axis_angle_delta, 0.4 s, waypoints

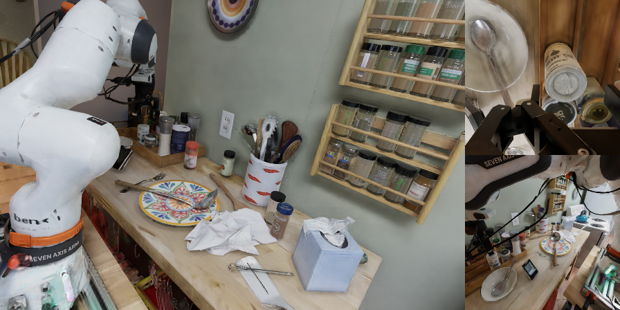R 474 551 147, 1 -10 -99, 99 10 0, 69. Camera -88 -514 523, 69 62 -38, 71 -68 18

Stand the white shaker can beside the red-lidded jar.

position: -0.4 -0.4 -3.4; rotation: -0.22 0.20 0.95 0.9; gripper: 7.0
